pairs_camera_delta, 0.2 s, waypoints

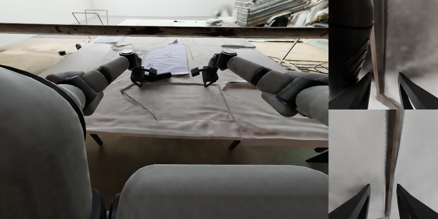R 258 -161 712, -1 52 86, -1 -86 52, 36. L -150 -162 715, 0 52 85, -1 85 -52, 36. Base. Camera 409, 1 -69 -72

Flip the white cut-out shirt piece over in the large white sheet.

R: position x=+1 y=+5 z=+7 rotation rx=+0.0 ry=+0.3 rz=+0.2 grip=-36 | L: position x=-1 y=+5 z=+4 rotation rx=+0.1 ry=+0.0 rz=+0.0 grip=-36 | base forward=+0 left=+0 turn_left=+0.0
